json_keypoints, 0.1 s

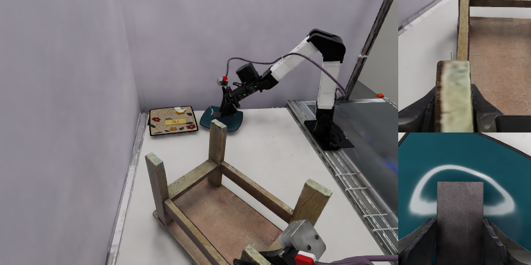R 426 -430 57, 84 3 -54, 4 -100 0, 37. L 496 295 226, 62 -78 -10, -78 -63 3, 19. Camera 583 472 644, -5 -79 -61, -100 6 0
{"right": {"points": [324.6, -434.0, 121.5, 424.6, -401.5, 57.0, 427.0, -458.3, 57.1]}, "left": {"points": [421.3, 387.7, 237.5, 481.0, 282.4, 226.2, 511.2, 306.8, 225.1]}}

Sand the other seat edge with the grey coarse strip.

{"right": {"points": [327.3, -433.9, 97.9, 428.9, -417.6, 35.3, 430.0, -437.5, 35.2]}, "left": {"points": [419.6, 386.5, 236.6, 488.4, 288.5, 223.4, 503.6, 301.4, 222.4]}}
